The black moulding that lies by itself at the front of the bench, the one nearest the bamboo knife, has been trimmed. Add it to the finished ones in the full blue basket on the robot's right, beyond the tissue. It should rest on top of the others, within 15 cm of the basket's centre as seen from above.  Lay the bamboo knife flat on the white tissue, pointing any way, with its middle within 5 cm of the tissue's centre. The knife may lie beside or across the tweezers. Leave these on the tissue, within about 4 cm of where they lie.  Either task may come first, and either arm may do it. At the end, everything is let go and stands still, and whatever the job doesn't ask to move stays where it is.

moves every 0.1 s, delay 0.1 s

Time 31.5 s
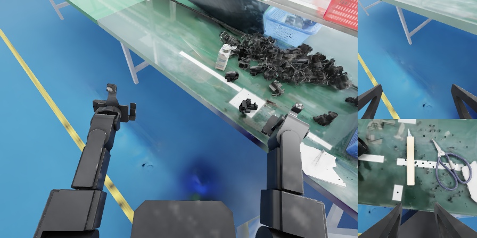C559 R592641320527590534578500437046e565610228 L439631348491554584599516501099e432607231

R501498499
R502498499
R502498499
R502499499
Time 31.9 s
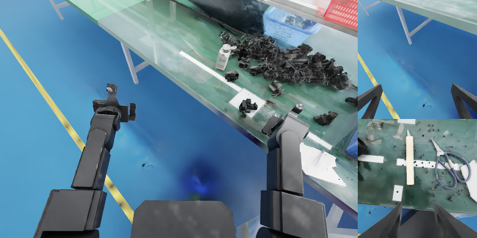C559 R592641320528590534578500437046e565610228 L439631348491554584599516501099e432607231

hold
hold
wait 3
R503503508499500501500
R507506516498500502500
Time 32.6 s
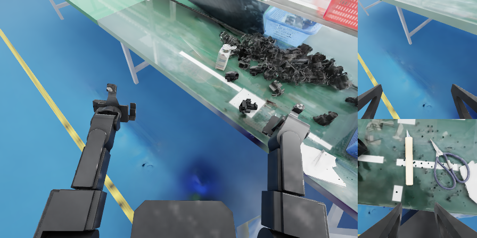C559 R592641320528590534578500437046e567609229 L439631348491554584599516501099e432607231

R514514530493500505489
R518516542490500508489
R519519537491501507492
R515523525492502506500
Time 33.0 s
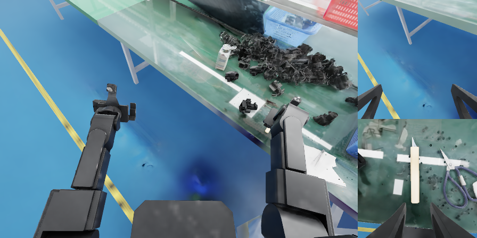C559 R597645331521594527578500438034e572607241 L439631348491554584599516501099e432607231

R506523511494501504500
R503519504496501502500
R501507504
R501500505
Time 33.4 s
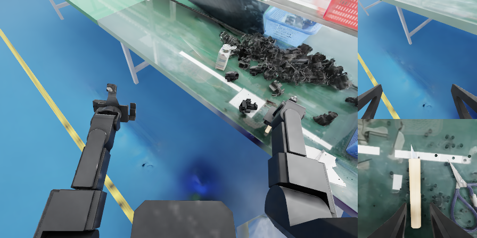C559 R599653334517596520578499437033e575604249 L439631348491554584599516501099e432607231

R501496506
R501497505
R501497504
hold
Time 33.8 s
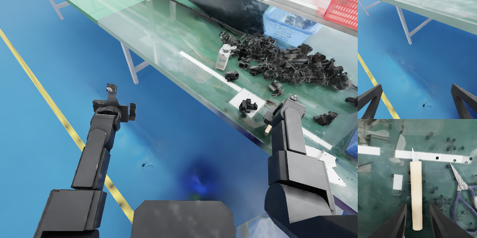C559 R600653335517596520577500437033e575604250 L439631348491554584599516501099e432607231

hold
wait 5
R500502500500500500492
R500504500500499500492
R500503499499500500485
